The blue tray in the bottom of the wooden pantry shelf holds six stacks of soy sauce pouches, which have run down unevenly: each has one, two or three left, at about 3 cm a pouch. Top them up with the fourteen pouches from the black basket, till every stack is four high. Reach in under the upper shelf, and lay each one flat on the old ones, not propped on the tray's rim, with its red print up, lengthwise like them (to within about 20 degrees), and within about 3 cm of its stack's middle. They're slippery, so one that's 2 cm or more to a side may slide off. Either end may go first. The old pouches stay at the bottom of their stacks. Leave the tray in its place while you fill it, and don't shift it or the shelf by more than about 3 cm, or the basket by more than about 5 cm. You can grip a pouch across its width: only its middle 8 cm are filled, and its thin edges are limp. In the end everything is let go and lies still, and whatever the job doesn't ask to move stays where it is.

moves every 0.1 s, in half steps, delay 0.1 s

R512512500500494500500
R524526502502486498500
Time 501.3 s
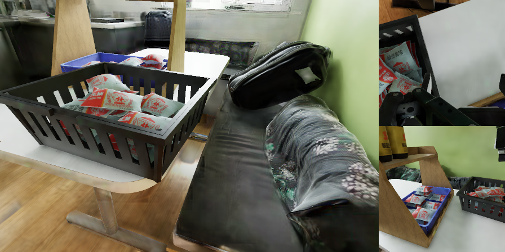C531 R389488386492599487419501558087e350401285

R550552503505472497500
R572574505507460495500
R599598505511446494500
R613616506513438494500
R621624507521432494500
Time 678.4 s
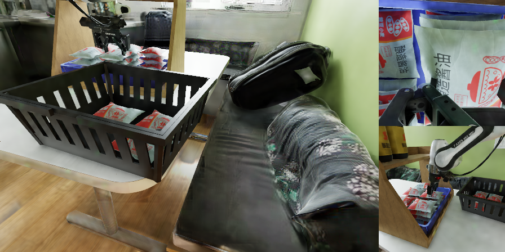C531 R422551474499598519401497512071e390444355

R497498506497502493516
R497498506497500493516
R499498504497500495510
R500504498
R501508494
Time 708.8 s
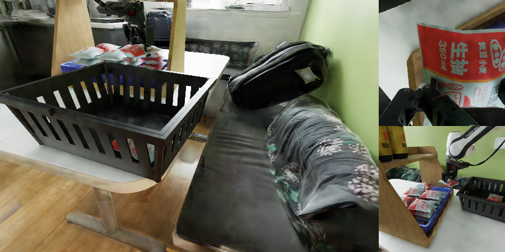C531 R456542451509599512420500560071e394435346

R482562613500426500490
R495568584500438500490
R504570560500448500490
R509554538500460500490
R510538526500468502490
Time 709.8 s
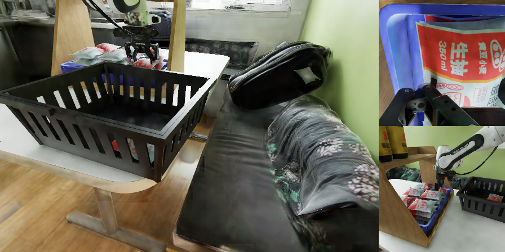C531 R453559469503599515401500516071e400459356

R493498505498492502490
R493498505498492502516
R493498505498492502516
R493498503500494502516
R496498501500496502510
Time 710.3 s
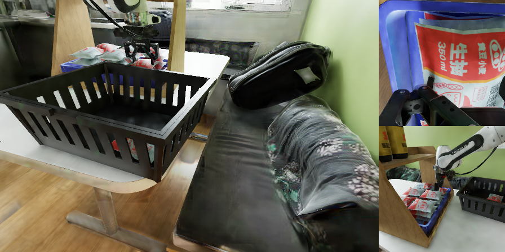C531 R453558470502599515401500514087e400460357

R496502497
R497508493
R497510495
R496510497
R498506498
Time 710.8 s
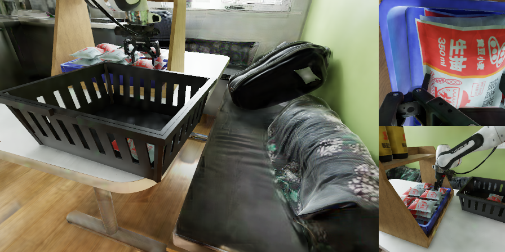C531 R453558470501599515401499513087e400460357

hold
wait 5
R499484494500506498500
R498472487502510498500
R498448463502524498500
R499430439502538498500
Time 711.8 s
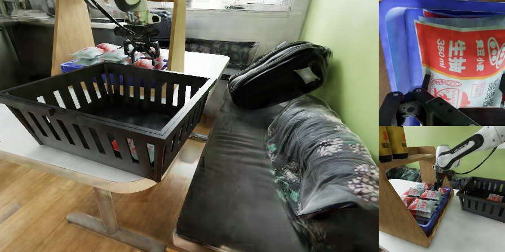C531 R453557470502599515401499514087e400458356

R503424395502554498500
R505422357500564498500
R505434322502572500500
R505444300502576500500
R503456289504580501500
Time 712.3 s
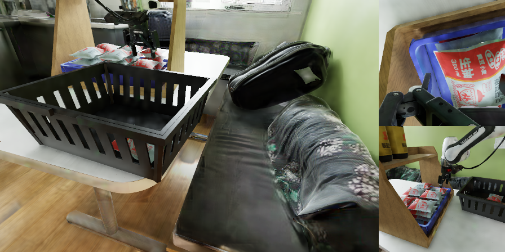C531 R457546456509598515410502544087e397440348

R502464285506582501500
R500470287506582501500
R499472291508582501500
R500476297508582499500
R499480301509582497500
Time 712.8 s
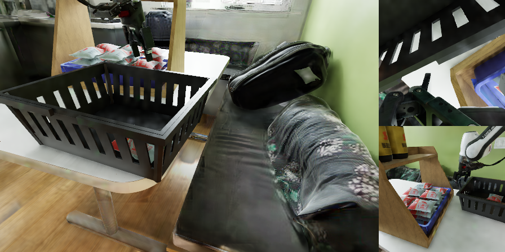C531 R463541422517598510440502580087e390421333

R500488305507580497500
R502496307505580497500
R503510312505580495500
R504520316507580495500
R503542324507580495500
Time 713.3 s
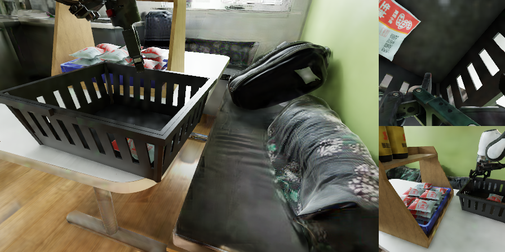C531 R469540388522597501484503599087e385411321

R502558332507580495500
R497582355505576495500
R496598375505574495500
R496604410505566495500
R498606433503558494500
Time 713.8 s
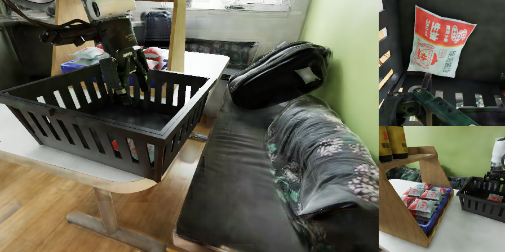C531 R471552360524597491530501596087e386411318

R500588455503544496500
R502572468501534496500
R504544480503524496500
R506522489503518496500
R507508495505512497500
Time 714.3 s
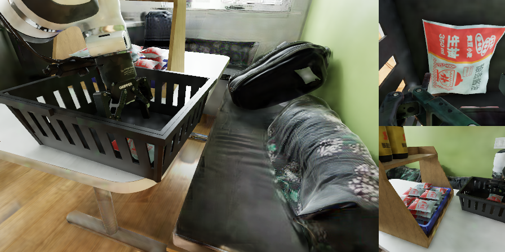C531 R470566353522597486548502588087e391416326

R505502495505510497500
R503500494505510497500
R501502492502510498500
R499502494502508498500
R497504495502506500500
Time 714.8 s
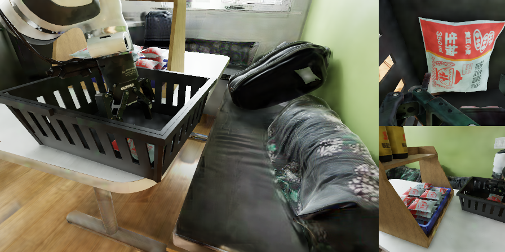C531 R472566352523596486551500586087e391417327

R494504497
R494504497
R496502497
hold
hold
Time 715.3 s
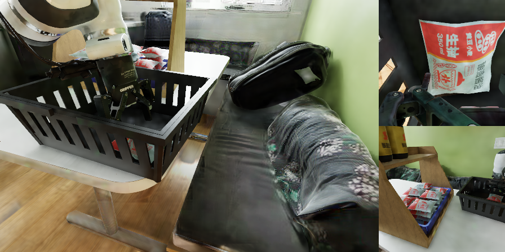C531 R471567352523596486553500585087e391417327

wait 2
R500504502
R500512502500500502500
R502528500
R504544499
R508556499
R513560498
R516556499
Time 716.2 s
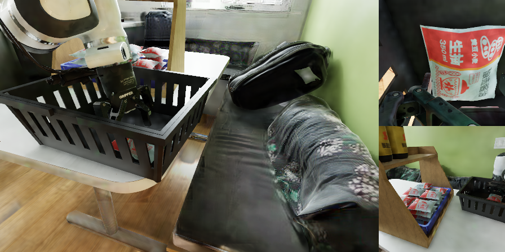C531 R470571351522597486554500584087e393420330

R520548502
R520538504
R517528505
R513520504
R511516504
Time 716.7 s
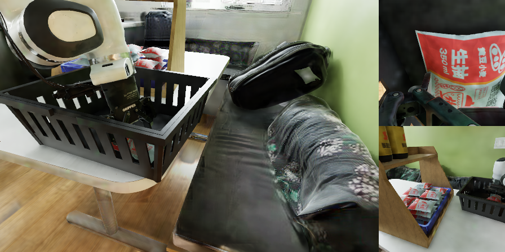C531 R472578351523596486554500584087e396425334

R509512504
R509510506
R507508505
R507506505
R507506505
R507504505
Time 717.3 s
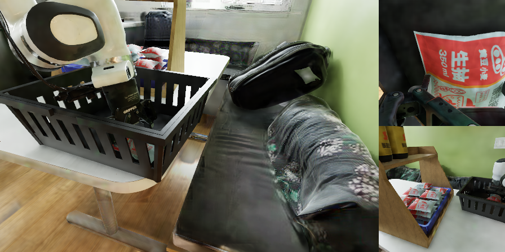C531 R472579351522596486554500584087e397426334

R508504503502498502460
R506504501500498500460
R504502501500500500460
R500504500500500500460
R498504498500500502460
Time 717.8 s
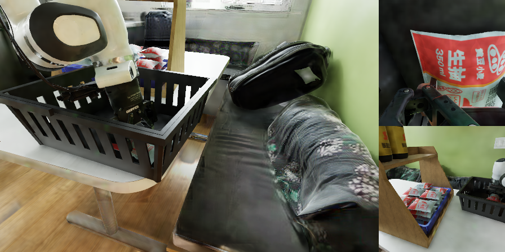C531 R473579351522597487553499585072e398426334

R498504498498500502460
R498490498498500502460
R496478497
R496446497
R496416497
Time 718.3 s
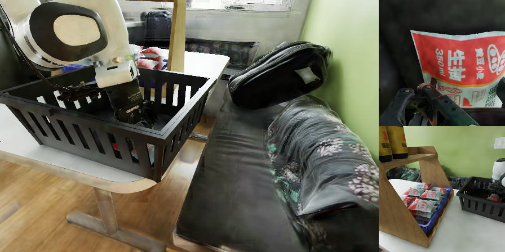C531 R473579351522597487553499585071e397424332

R496372497
R494334497
R489316496
R479312494
R472334489
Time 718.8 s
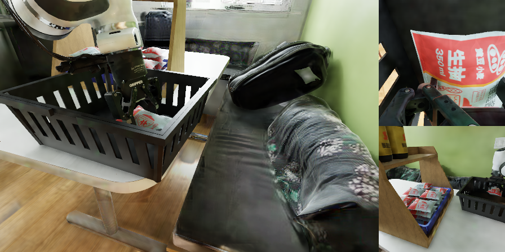C531 R477561353522597486554500584071e391416325

R468356484
R469392482
R471418483
R475448483
R478468486
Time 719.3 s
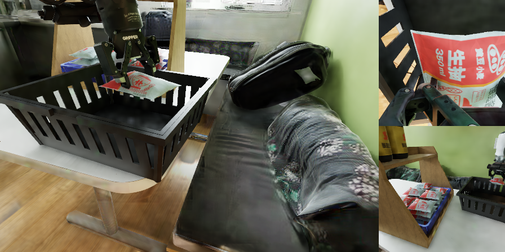C531 R475540353522597487554499584071e382407311

R480478486
R482482487
R484482487
R486482487
R486482489
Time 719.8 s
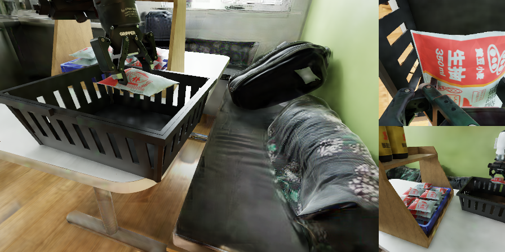C531 R474538352521597487553500585071e381406309

R489486494
R492490497
R496496499
hold
R502504502
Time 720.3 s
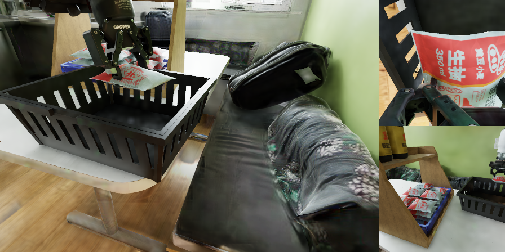C531 R472536351521597486553500585071e379405306

R504506503
R504504503
R506504501
R506504501
R506504501
R506504501
R506504501
R506502503
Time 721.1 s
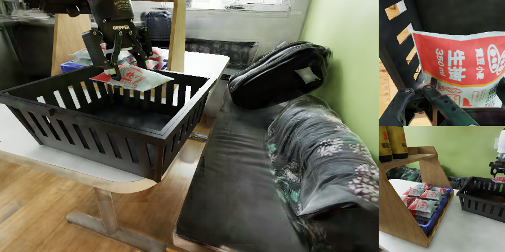C531 R472536351521597486553501585071e379405306

R506500503
R506498503
R506498503
R504500503
hold
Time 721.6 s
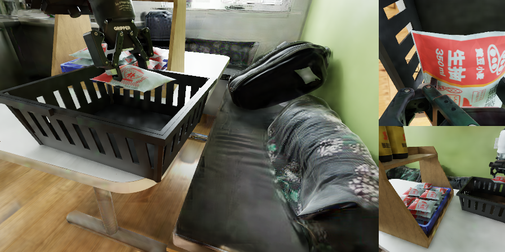C531 R473536351522597486553501585071e379405306

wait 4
R497500518502494498490
R494500535502486498490
R488502569502470500490
R483504595500456500490
R477506626500442500490
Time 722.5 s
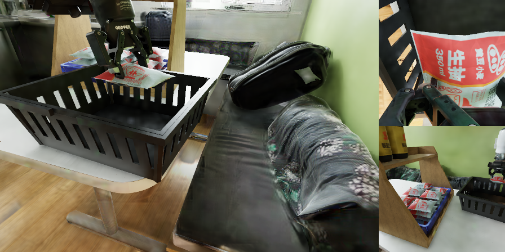C531 R472536357524596488547499589071e379406308

R475508650500432502490
R473510664500426502490
R474510670498422502490
R475512672498420502490
R478512671500420502490
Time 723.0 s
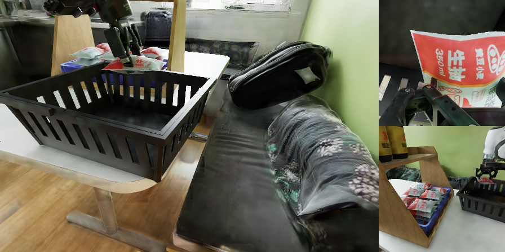C531 R466537384527596499505500600071e380408317

R480512671500420502490
R484512672500420500490
R485512672500420500490
R487512672502420500490
R489512673502420500490
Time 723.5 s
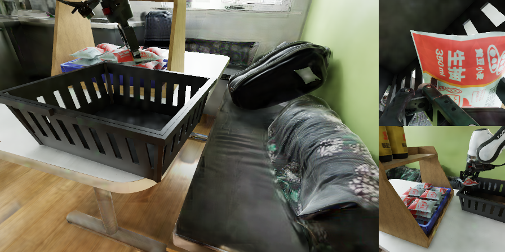C531 R459539419524596513451501587071e384417330

R489514675502420502490
R489516675502420502490
R487518676500420502490
R487522666500426502490
R488524658499430504490
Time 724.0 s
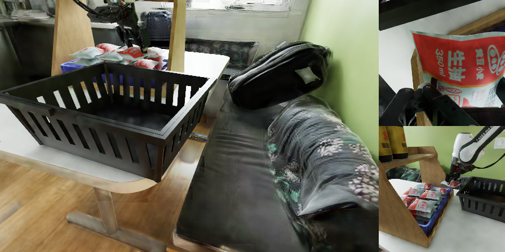C531 R454541446517596522418501557071e391427340

R493528633499440504490
R498530613501448504490
R504530580501462504490
R504528556501470504490
R504520535501480504490
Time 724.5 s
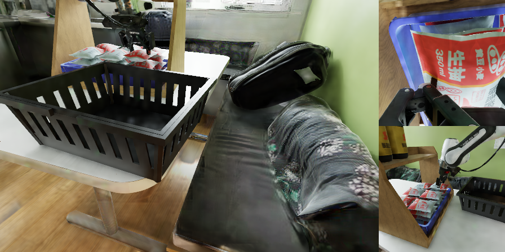C531 R452549467508596526403501526071e398443350

R502512523501484504490
R499500516501490504490
R496500509499492504490
R493500507499494504490
R493500507499494504490
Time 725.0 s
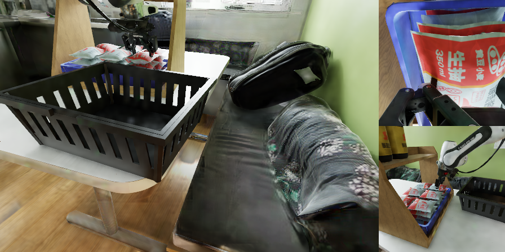C531 R454550469507596527402501522071e400447351

R493500507499494504517
R493500507499494504517
R491500504499496504517
R491500503499496504510
R494504499
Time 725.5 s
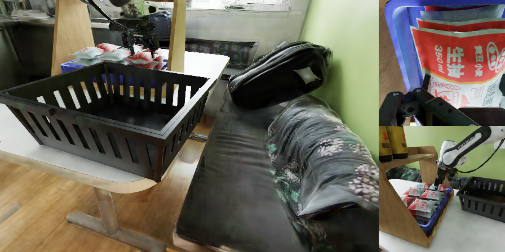C531 R453550470506596527402500520087e400448352

R498506498
R501506496
R500504498
hold
hold
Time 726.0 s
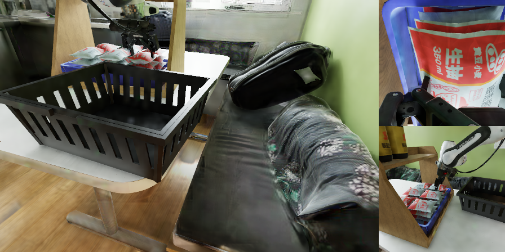C531 R453550470505596526402499519087e400448351

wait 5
R498486489
R497474481
R492448456
R486426428
R477404388
R471392357
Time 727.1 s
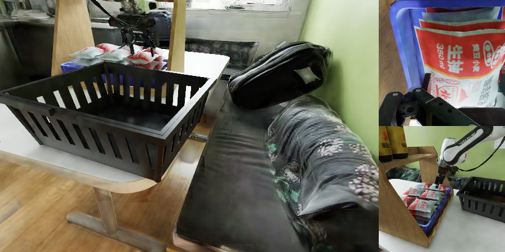C531 R453543466504596527402499519087e399441347

R464392335
R459398322
R457416330
R459432342
R464452372
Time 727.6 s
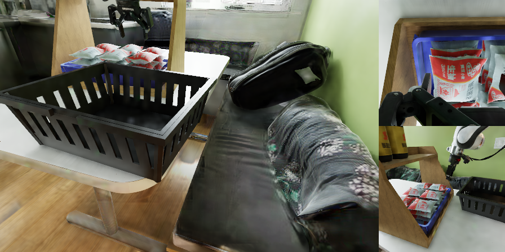C531 R450526446503596526402498519087e394422332

R472466397501502494500
R478482429503502494500
R486494453
R492500468
R496504477
